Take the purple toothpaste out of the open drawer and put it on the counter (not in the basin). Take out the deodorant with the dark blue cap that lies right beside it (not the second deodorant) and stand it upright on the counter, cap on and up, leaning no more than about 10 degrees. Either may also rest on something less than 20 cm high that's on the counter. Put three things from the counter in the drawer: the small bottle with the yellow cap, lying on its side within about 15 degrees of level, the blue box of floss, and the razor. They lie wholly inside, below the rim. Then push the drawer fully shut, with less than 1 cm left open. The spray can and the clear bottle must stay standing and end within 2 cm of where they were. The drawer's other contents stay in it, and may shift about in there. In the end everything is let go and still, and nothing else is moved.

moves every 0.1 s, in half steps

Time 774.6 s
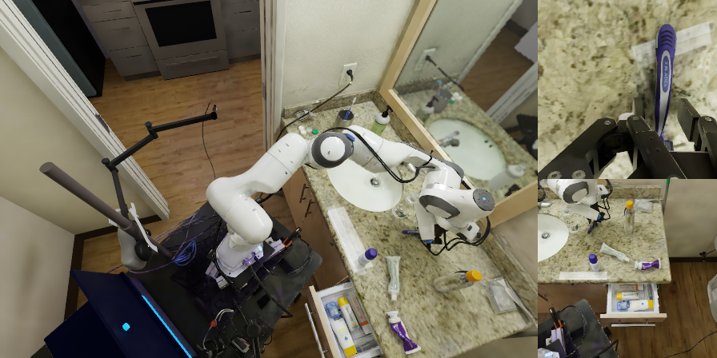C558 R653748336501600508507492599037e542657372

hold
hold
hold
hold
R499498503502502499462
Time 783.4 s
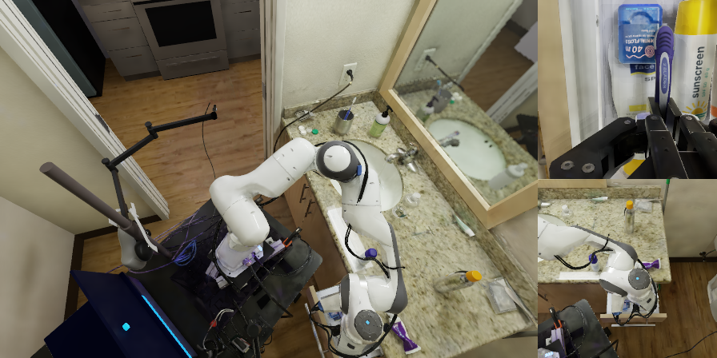C558 R567771255509600503596491527012e546651359

R502504492
hold
hold
R500498504
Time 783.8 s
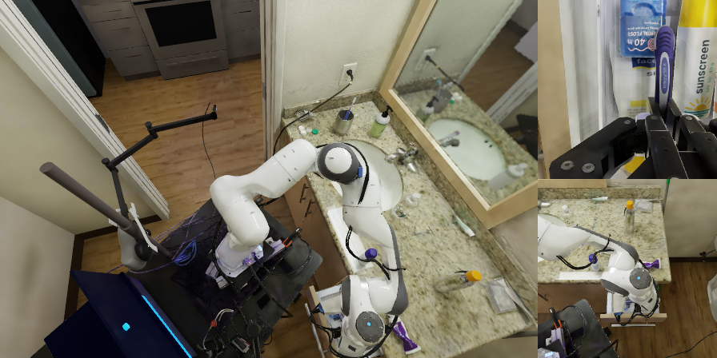C558 R568772254508600502596492528012e546653358

R500498504
R500498504
R499498503
R499498503
R499498503
R499498503
R499498503
R499498503
R499498503
R499498503
R498498504
R498498504
R497498502
R497498502500502500516
R498498501500502500516
R498498501500500500516
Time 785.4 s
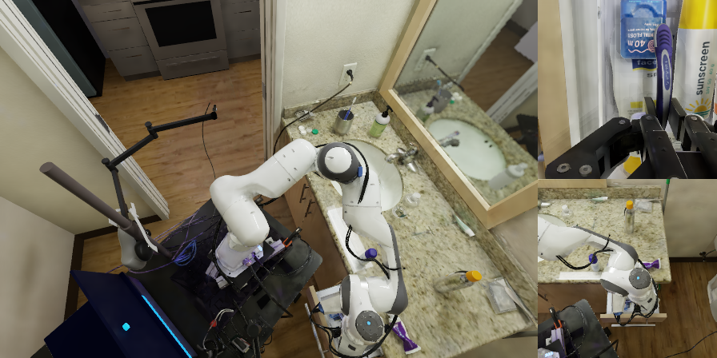C558 R568772254508600502596492528023e546653359

R501496502502500499509
hold
hold
hold
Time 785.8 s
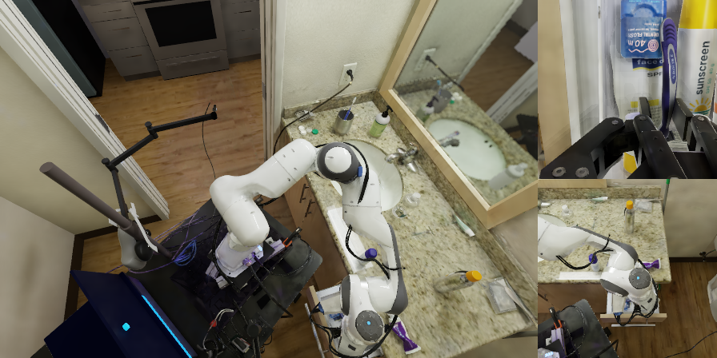C558 R568772254508600502596492528028e546652359

hold
hold
hold
R500500504
R500500504
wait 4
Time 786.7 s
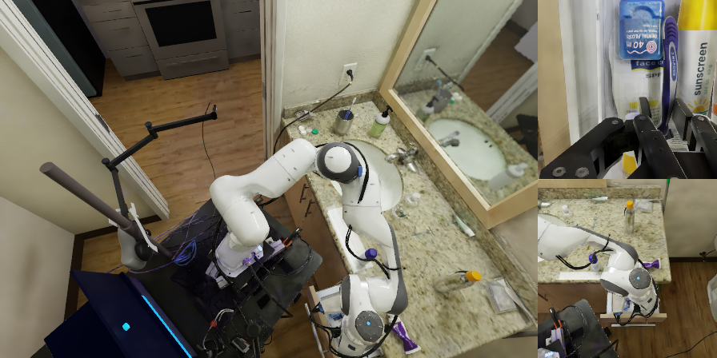C558 R568772255509600503596491527028e546652359

hold
hold
hold
hold
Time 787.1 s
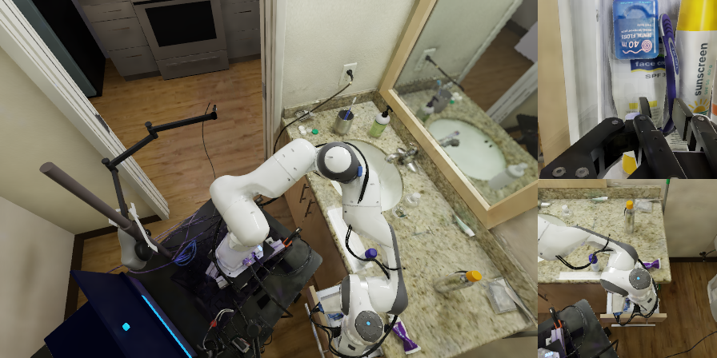C558 R568772255509600503596491527028e546652359

hold
hold
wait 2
R499492498
R499484498
